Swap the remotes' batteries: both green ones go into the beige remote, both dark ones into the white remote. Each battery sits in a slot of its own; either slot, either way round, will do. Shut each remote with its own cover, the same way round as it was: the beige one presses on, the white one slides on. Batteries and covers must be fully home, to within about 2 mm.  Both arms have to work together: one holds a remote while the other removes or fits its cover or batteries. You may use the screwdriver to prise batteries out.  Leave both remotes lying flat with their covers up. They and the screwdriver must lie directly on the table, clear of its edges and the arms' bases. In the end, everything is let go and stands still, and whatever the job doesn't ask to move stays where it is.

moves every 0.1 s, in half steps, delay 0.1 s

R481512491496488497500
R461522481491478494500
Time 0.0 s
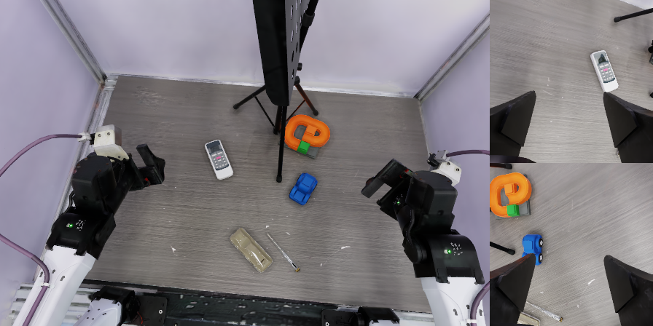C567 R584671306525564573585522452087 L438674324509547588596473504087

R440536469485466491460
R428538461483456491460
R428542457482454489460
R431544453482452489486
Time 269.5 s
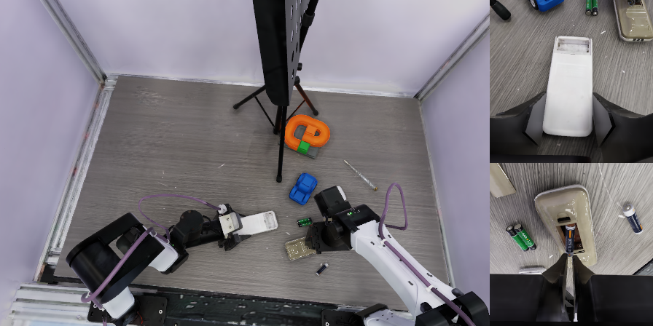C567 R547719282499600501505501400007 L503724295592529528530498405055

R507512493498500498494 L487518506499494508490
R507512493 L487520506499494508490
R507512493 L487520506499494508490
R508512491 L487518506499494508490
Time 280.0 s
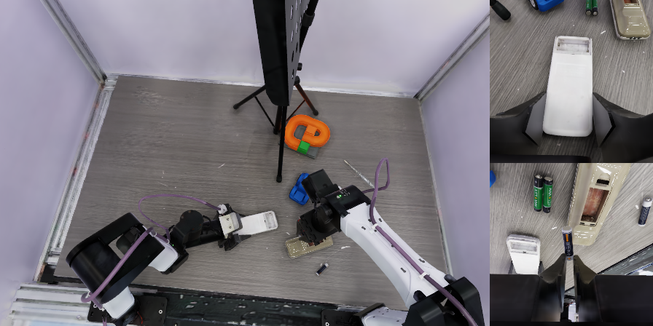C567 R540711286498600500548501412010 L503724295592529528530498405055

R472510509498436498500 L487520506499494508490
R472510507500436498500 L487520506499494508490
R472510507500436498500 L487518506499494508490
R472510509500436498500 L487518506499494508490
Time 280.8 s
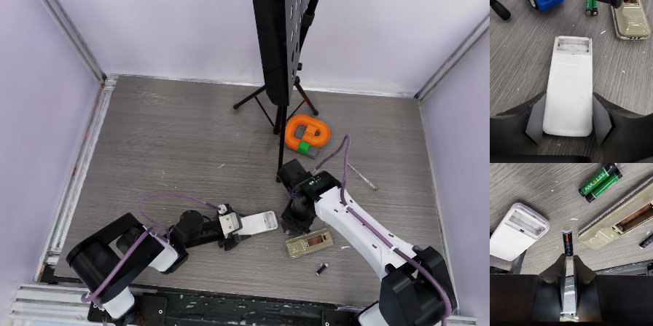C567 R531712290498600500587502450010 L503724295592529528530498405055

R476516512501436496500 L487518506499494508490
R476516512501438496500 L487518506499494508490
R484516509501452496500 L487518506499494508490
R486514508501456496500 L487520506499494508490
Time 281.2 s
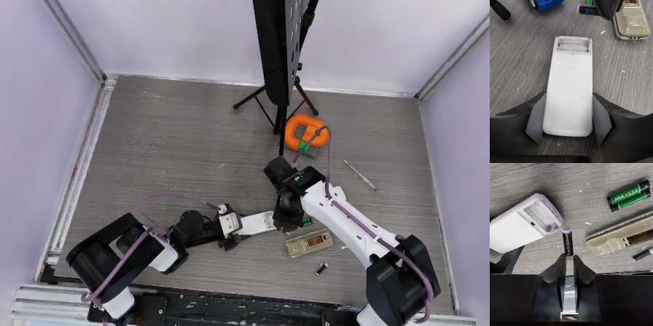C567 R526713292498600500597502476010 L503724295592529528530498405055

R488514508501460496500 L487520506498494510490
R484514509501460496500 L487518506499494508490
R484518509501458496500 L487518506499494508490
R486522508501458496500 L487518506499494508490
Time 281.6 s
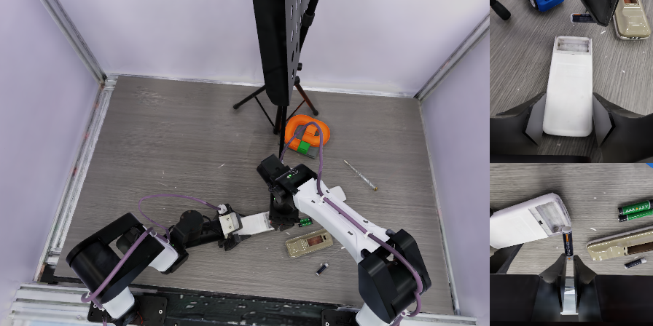C567 R524714293498600499600502492010 L503724295592529528530498405055

R488524508501458496500 L487518506499494508490
R491520506503466496500 L487518506499494508490
R492516509503476496500 L487520506499494508490
R492510509504484499500 L487520506498494510490
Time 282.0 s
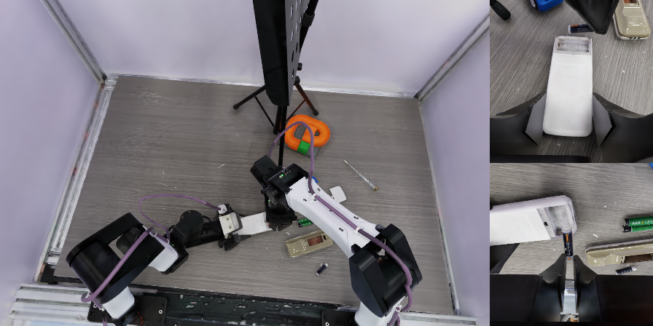C567 R523716293499600498600502508010 L503724295592529528530498405055

R494510511504490499500 L487518506499494508490
R494510509504492499500 L487520506499494508490
R494510509505494497500 L487518506499494508490
R494510509504496499500 L487520506499494508490
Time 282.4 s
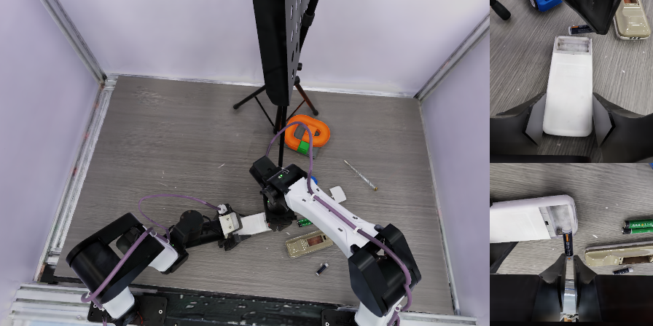C567 R523716293499600498599501512010 L503724295592529528530498405055

R494508509 L487520506499494508490
R497504508 L487518506499494508490
R499500506 L487518506499494508490
L487518506499494508490
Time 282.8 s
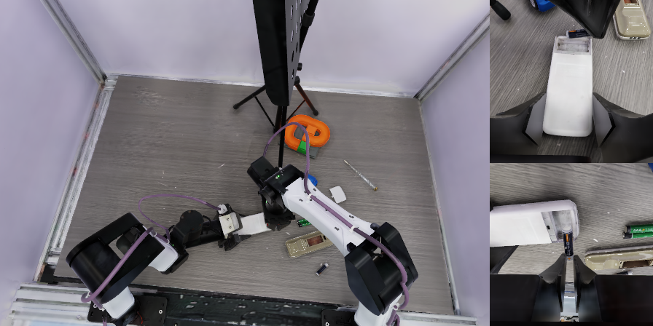C567 R523717294500600499599500514010 L503724295592529528530498405055

L487520506499494508490
L487518506499494508490
L487518506499494508490
L487520506499494508490
L487520506499494508490
L487518506499494508490
L487518506498494510490
R499502504500498500500 L487520506498494510490
R497504508502496500500 L487518506499494508490
R496506511504494501500 L487520506499494508490
R496510513504492499500 L487520506499494508490
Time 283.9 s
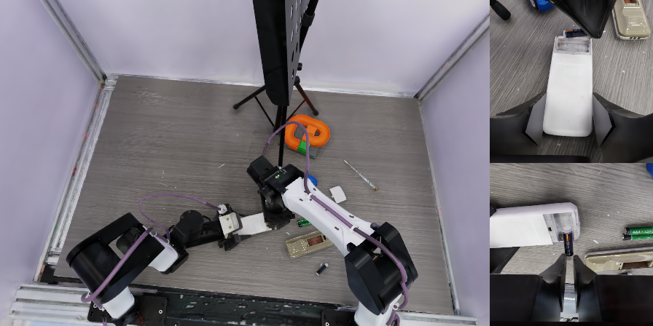C567 R522717295499600500599501514010 L503724295592529528530498405055

R498512510504492499500 L487518506499494508490
R499512508502494498500 L487518506499494508490
R499512504 L487518506499494508490
R500514500 L487518506499494508490
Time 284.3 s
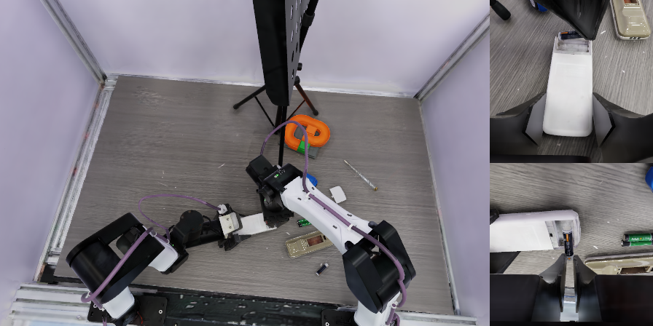C567 R522718296499600502599500517010 L503724295592529528530498405055

R500512498 L487518506499494508490
R500510498 L487518506499494508490
R503508496 L487518506499494508490
R503508496 L487518506499494508490
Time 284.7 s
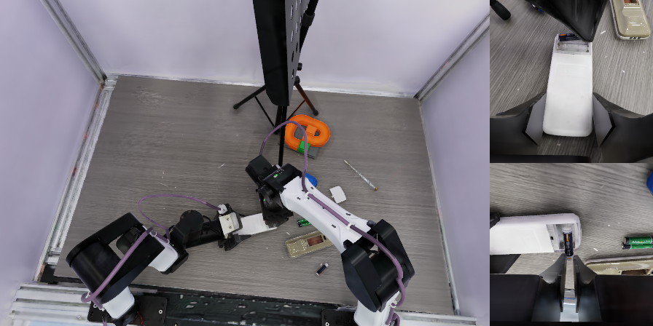C567 R521719297499600502599501517010 L503724295592529528530498405055

R503508494 L487518506499494508490
R503508494 L487518506499494508490
R503508494 L487518506499494508490
R503506494 L487518506499494508490
R505506495 L487518506499494508490
R505504495 L487518506499494508490
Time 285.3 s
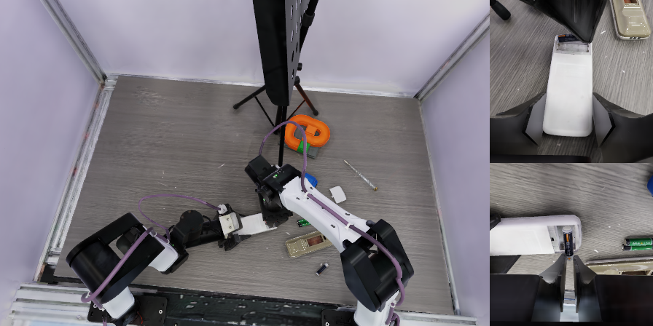C567 R521719297499600503598500518010 L503724295592529528530498405055

R505504495 L487520506499494508490
R505504495 L487520506499494508490
R503502494 L487520506498494510490
L487518506499494508490
L487520506499494508490
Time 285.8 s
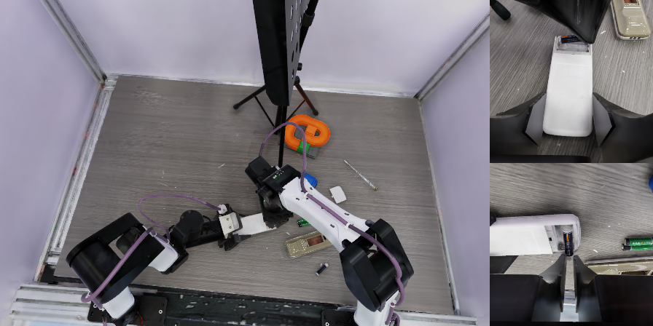C567 R522720296500600502598500518010 L503724295592529528530498405055

L487518506499494508490
L487518506499494508490
R500502500 L487518506499494508490
R500504502 L487518506499494508490
R500508502 L487520506499494508490
R497508504 L487518506499494508490
R497512504 L487518506499494508490
R497512504 L487518506499494508490
R500510502 L487518506499494508490
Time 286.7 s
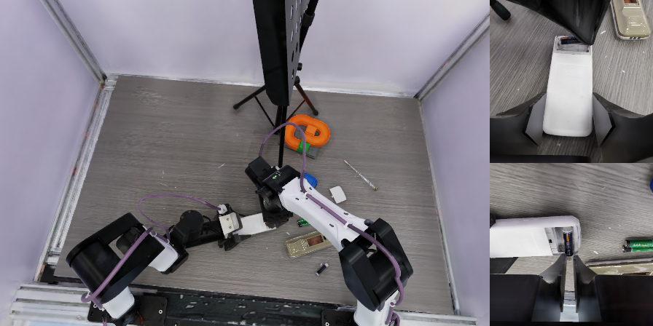C567 R522721296500600502598500518010 L503724295592529528530498405055

R500508502 L487518506499494508490
R500504502 L487518506499494508490
L487520506499494508490
L487518506499494508490
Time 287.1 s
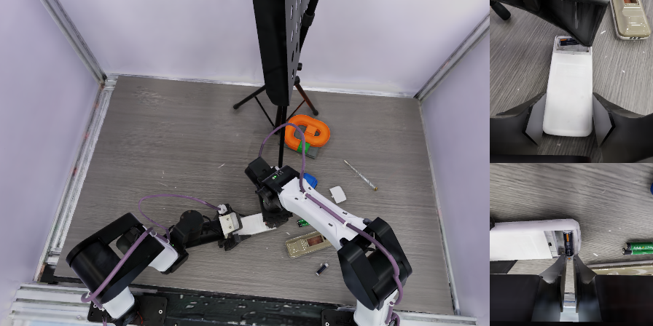C567 R522721297500600502598499518010 L503724295592529528530498405055

L487518506499494508490
L487518506499494508490
L487518506499494508490
L487518506499494508490
L487518506499494508490
L487520506499494508490
L487520506499494508490
L487518506499494508490
L487518506499494508490
L487518506499494508490
R500500500500500500509 L487518506499494508490
R502500500500500500509 L487520506498494510490
R502500500500500500508 L487518506499494508490
L487520506499494508490
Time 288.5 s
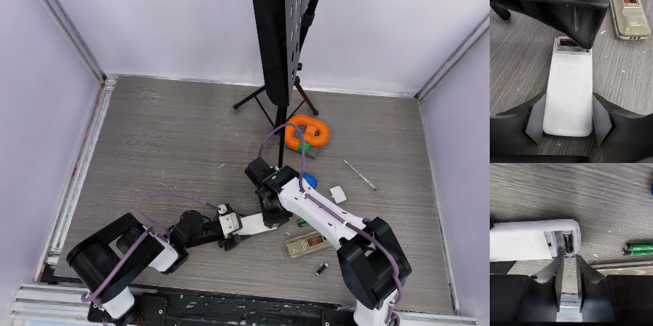C567 R522722297500600502598499518017 L503724295592529528530498405055

R500492500 L487520506499494508490
R500486500 L487518506499494508490
R500480500 L487518506499494508490
R498476502 L487520506499494508490
R496476509 L487518506499494508490
R497478518500498502500 L487518506499494508490
R495478517 L487518506499494508490
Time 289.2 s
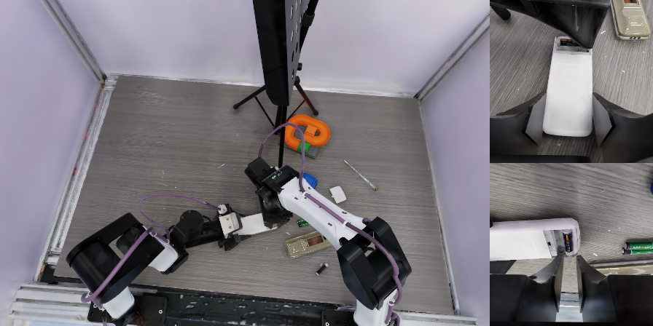C567 R522721297501600502598499518018 L503724295592529528530498405055

R495482517500496502500 L487520506499494508490
R497482516498496502500 L487518506499494508490
R497482516 L487518506499494508490
R497482518498496502500 L487518506499494508490
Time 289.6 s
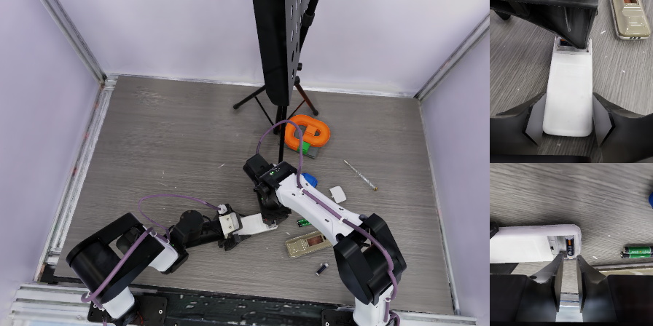C567 R521721299501600501598499520018 L503724295592529528530498405055

R497482518498494502500 L487518506499494508490
R495480515 L487518506499494508490
R498482512500496502482 L487520506499494508490
R501484506500498500482 L487518506499494508490
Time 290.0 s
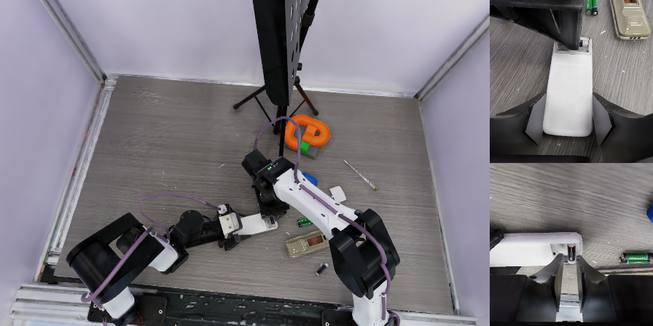C567 R520722301500600500597500523015 L503724295592529528530498405055

R501482504500500500489 L487518506499494508490
R495484503 L487518506499494508490
R495484503 L487520506499494508490
R497484504 L487518506499494508490
R497484504 L487518506499494508490
R497486504 L487518506499494508490
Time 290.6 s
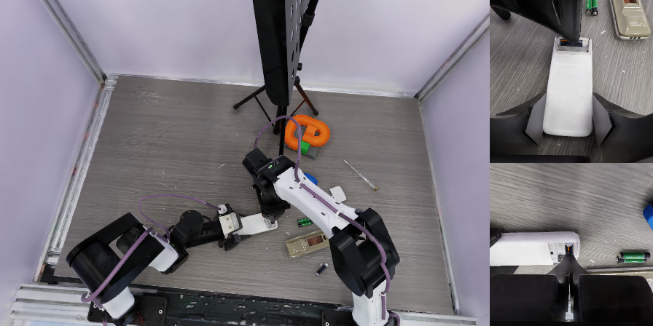C567 R521721301501600499597499523000 L503724295592529528530498405055

R498488502 L487518506499494508490
R498492500 L487520506499494508490
R500494500 L487518506499494508490
R500496500 L487518506499494508490
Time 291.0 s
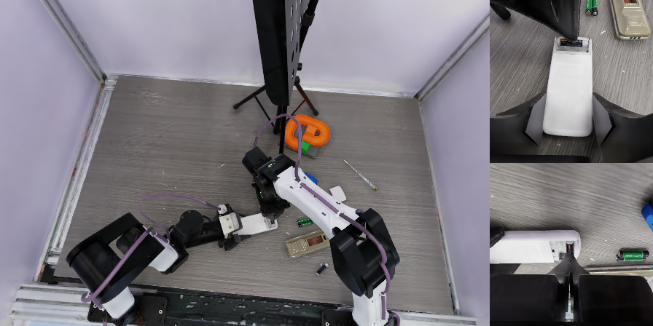C567 R520720301501600499597499523000 L503724295592529528530498405055

R500496502 L487518506499494508490
R498496502 L487518506499494508490
R498496502 L487518506499494508490
R498496502 L487520506499494508490
R500496502 L487518506499494508490
L487518506499494508490
L487518506499494508490
R498500502 L487520506499494508490
R498504502 L487518506499494508490
R496506499 L487518506499494508490
R494510499 L487518506499494508490
R494512497 L487520506499494508490
R498514500 L487520506499494508490
R498516498 L487518506499494508490
R499520496 L487518506499494508490
R501522494 L487518506499494508490
R503524492 L487518506499494508490
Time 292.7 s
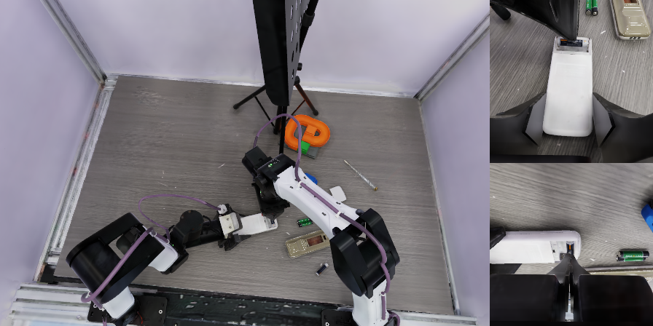C567 R520720302500600500597500523000 L503724295592529528530498405055

R504524491 L487518506499494508490
R504524491 L487518506499494508490
R504522491 L487520506499494508490
R504522491 L487518506499494508490
